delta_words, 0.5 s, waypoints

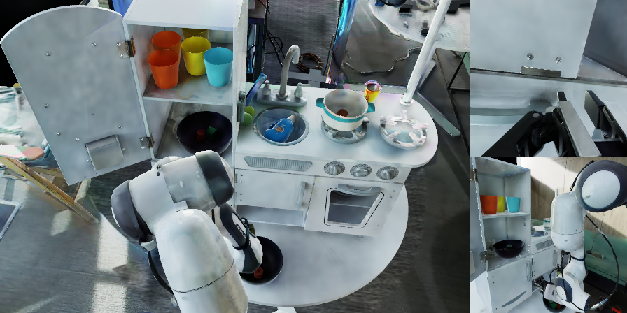R -8 1128 762, 11 22 97, 16 96 -24, 24. Camera 1320, 1 75 66, 100 -1 0

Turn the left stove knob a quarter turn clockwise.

R right 67 up 51 near 61 tipaway 1 ccw 2 tipright 21 close 1
